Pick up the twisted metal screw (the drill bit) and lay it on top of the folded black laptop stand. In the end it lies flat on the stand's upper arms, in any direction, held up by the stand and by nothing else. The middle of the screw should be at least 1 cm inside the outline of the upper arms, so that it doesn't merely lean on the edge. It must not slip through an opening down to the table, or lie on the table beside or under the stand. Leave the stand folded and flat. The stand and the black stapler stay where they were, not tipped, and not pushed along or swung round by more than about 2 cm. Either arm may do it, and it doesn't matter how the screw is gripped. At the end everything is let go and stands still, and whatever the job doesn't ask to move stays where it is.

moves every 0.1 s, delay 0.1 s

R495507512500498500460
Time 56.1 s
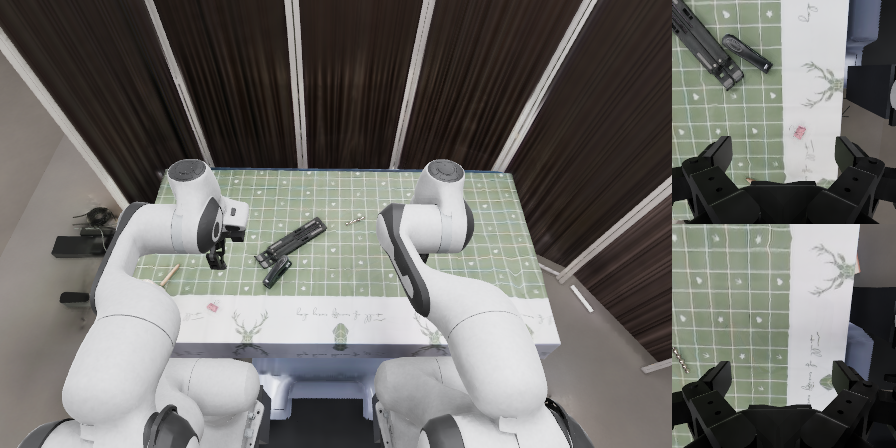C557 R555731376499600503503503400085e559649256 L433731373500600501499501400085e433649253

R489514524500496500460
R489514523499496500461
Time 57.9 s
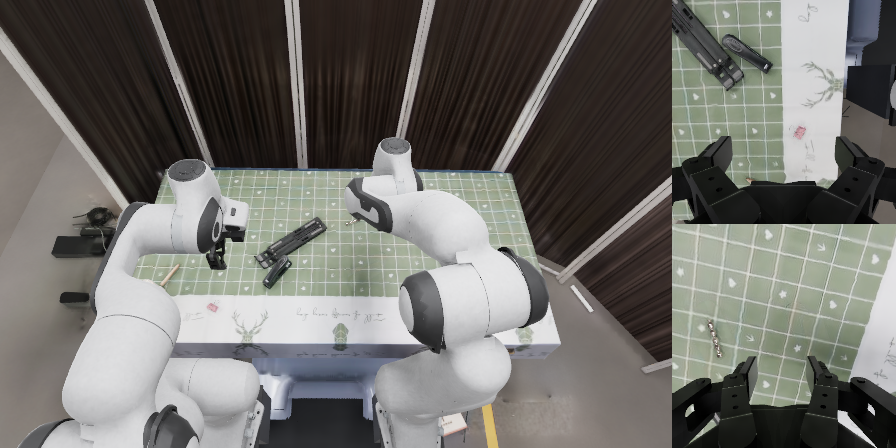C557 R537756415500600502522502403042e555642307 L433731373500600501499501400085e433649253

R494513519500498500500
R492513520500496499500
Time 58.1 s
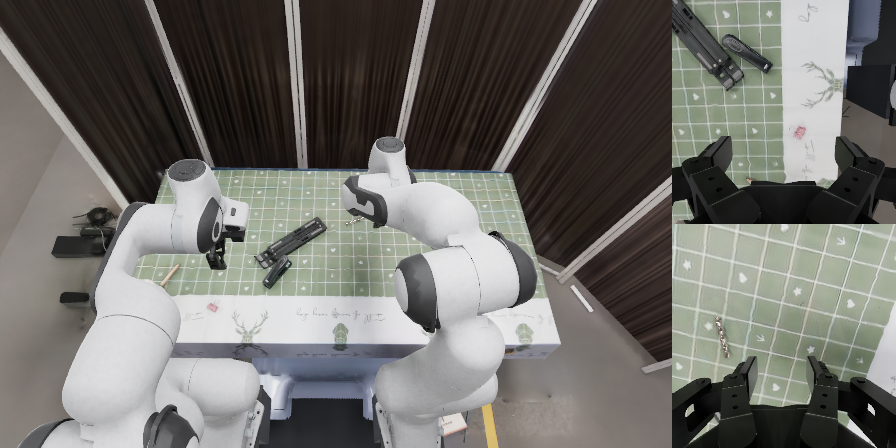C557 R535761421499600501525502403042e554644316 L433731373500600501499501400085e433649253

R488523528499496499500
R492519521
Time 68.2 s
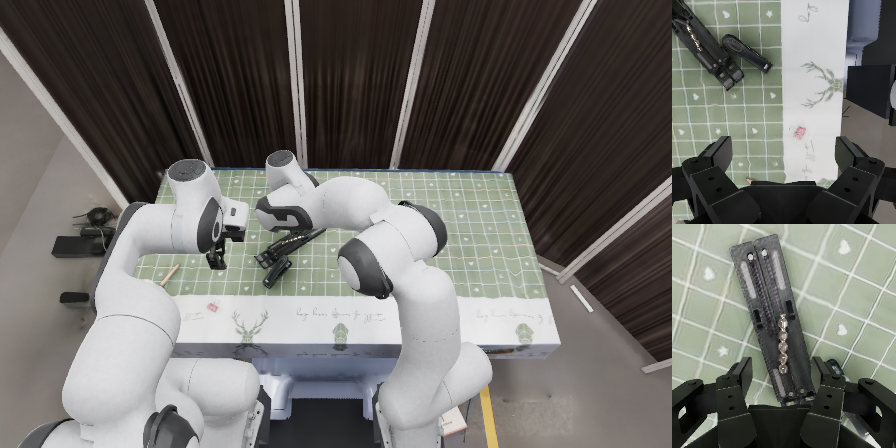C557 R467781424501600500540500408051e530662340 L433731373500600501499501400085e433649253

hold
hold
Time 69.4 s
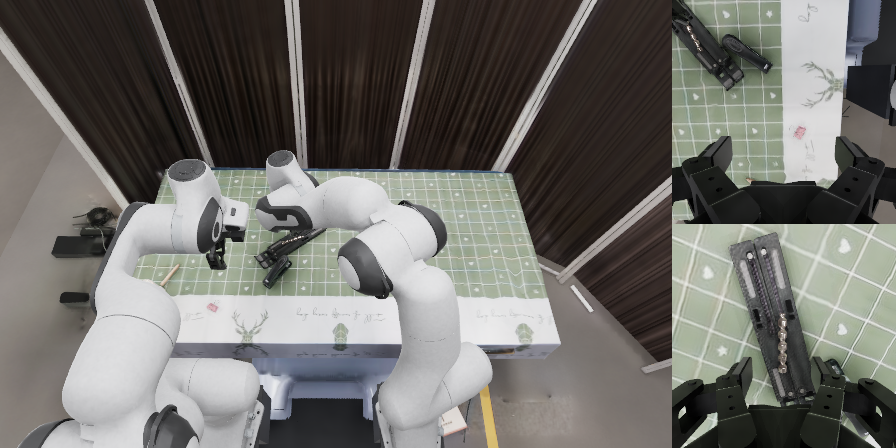C557 R467781424500600499540499408051e530663340 L433731373500600501499501400085e433649253

hold
hold
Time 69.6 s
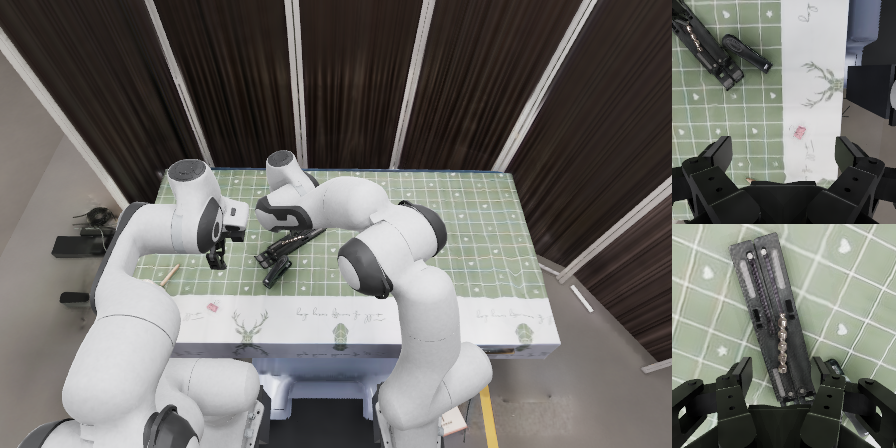C557 R467781424500600499540499408051e530663340 L433731373500600501499501400085e433649253

done
